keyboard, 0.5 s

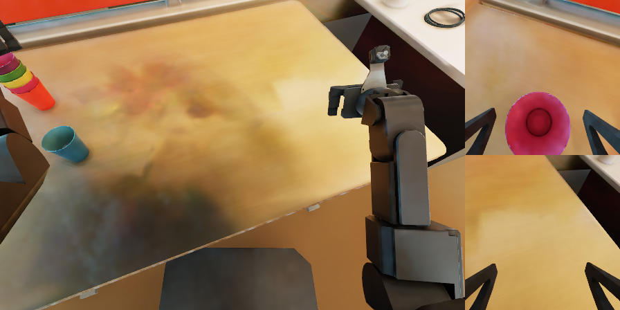R 299 374 385, 9 54 84, 99 -14 -2, 99. L -606 329 476, -46 69 56, 76 -1 65, 98. Base. Camera 508, 0 87 49, 100 0 0

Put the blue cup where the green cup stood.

L> d2 f12 s3 k1 l1
